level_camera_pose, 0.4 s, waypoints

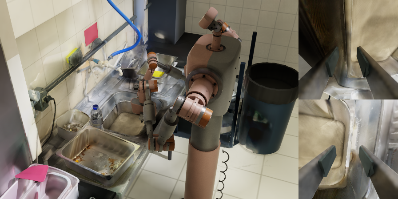R -64 1216 1797, -30 93 22, 26 -14 95, 43. L -22 1239 1588, 7 97 22, -93 -2 37, 34. Camera 1240, 0 56 83, 100 0 0
R484804699470593522526486595043 L494810647507597522407498537034

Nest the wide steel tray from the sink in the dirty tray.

R485808700470592525536486592042
